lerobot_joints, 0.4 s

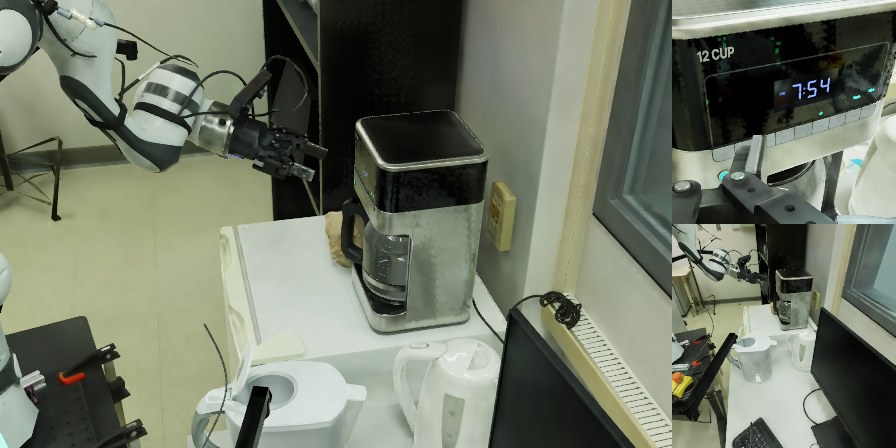R joints 29 6 0 -130 -97 117 -46, 619 111 313, 76 -59 -26, -61 -79 3, 84. Camera 130 -1089 1005, 34 78 -53, 92 -40 0
{"j1.pos": 28.5, "j2.pos": 6.4, "j3.pos": -0.3, "j4.pos": -129.7, "j5.pos": -96.6, "j6.pos": 117.5, "j7.pos": -46.0, "grip.pos": 95}

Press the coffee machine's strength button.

{"j1.pos": 23.8, "j2.pos": 2.3, "j3.pos": -4.7, "j4.pos": -135.9, "j5.pos": -106.5, "j6.pos": 128.3, "j7.pos": -40.6, "grip.pos": 95}
